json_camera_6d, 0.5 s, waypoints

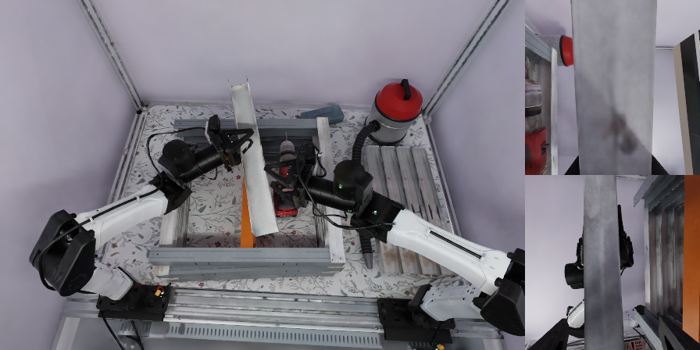R 24 6 708, -91 -26 34, 19 47 86, 82. L -32 -94 762, 87 -47 12, -13 -46 -88, 33. Camera 955, -1 -49 -87
{"right": {"position": [0.024, 0.006, 0.708], "rotation": [0.379, -0.846, 0.376, 0.187, 0.468, 0.864], "gripper": 0.082}, "left": {"position": [-0.032, -0.094, 0.762], "rotation": [-0.469, -0.751, 0.465, -0.132, -0.461, -0.878], "gripper": 0.033}}

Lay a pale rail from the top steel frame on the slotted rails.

{"right": {"position": [0.024, 0.006, 0.708], "rotation": [0.381, -0.846, 0.373, 0.183, 0.465, 0.866], "gripper": 0.082}, "left": {"position": [0.011, -0.049, 0.737], "rotation": [-0.345, -0.801, 0.490, -0.135, -0.474, -0.870], "gripper": 0.009}}
